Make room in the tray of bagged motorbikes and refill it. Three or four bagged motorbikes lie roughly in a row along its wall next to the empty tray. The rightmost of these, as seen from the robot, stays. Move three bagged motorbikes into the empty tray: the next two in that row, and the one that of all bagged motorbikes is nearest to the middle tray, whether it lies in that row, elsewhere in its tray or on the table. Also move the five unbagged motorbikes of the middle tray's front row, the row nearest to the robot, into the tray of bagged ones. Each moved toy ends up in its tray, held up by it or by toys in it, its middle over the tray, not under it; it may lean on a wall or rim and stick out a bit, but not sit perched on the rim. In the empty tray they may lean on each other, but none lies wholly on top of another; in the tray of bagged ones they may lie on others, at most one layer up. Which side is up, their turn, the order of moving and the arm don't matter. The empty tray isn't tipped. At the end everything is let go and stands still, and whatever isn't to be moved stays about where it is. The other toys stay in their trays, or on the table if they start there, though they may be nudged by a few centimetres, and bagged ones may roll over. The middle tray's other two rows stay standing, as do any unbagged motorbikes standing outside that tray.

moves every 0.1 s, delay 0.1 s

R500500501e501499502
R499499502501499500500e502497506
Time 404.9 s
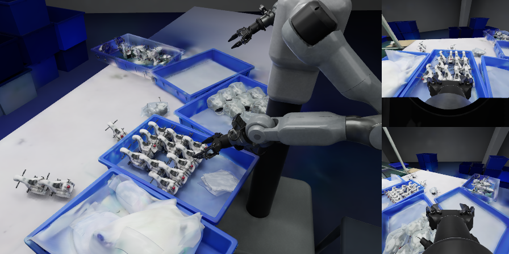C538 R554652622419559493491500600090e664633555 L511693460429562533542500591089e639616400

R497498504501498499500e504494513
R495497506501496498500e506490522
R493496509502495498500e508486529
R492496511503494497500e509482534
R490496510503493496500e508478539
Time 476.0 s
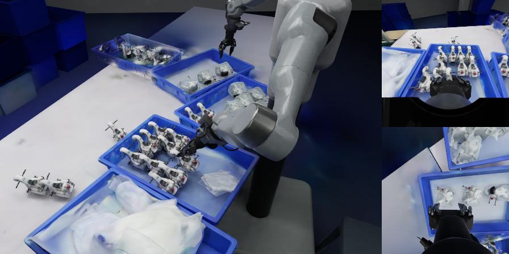C538 R558695676492599511420500440078e626564629 L495698463440574530545500589024e545594367

L521449514501505499490
L516461523501505501490
L518478530501505501490
L519486532501506500490
L512491519501504500490
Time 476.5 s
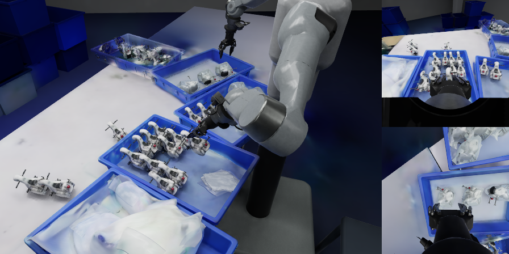C538 R558695676492599511420500440078e626564629 L505683474444575536553499585024e546590364

L510496517500508500490
L513499521499513500490
L513499524501516500490
L512500520501517500490
L513503520499517500490
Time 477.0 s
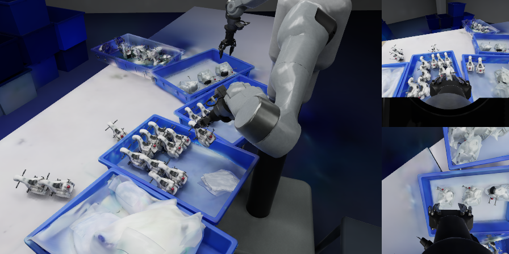C538 R558695676492599511420500440078e626564629 L512681484454574549571498570024e544592367

L515504525499517500490
L518503531501518500490
L518503530500517501490
L510503518500510501490
L511502520500511500490
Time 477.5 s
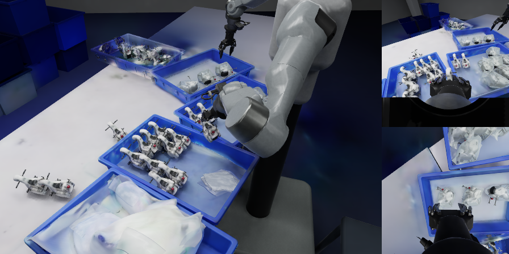C538 R558695676492599511420500440078e626564629 L520683497469574559588499547024e539596371

L516503525500515500490
L511501520501510500490
L511503518500510500490e482503514
L516504526499515500490e475504520
L510502519500511501490
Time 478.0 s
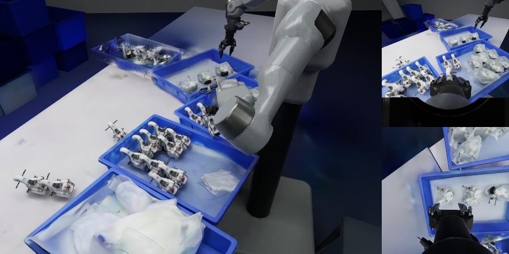C538 R558695676492599511420500440078e626564629 L528684509485575565597498525024e532600377

L510502518500511501490
L517504525500515500490
L510501520500511500490
L509504517499511500490e476495522
L515504524500516501490e469494531
